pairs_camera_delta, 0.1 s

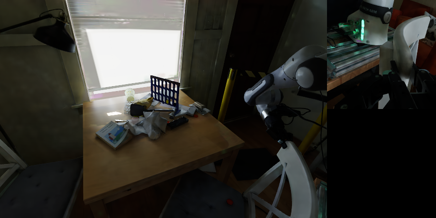R 579 175 744, -10 68 -72, -97 -23 -9, 22. Camera 662, 2 -85 -52

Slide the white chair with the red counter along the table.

position x=+23 y=-18 z=+8 rotation rx=-2.4 ry=-2.6 rz=-1.5 grip=-22
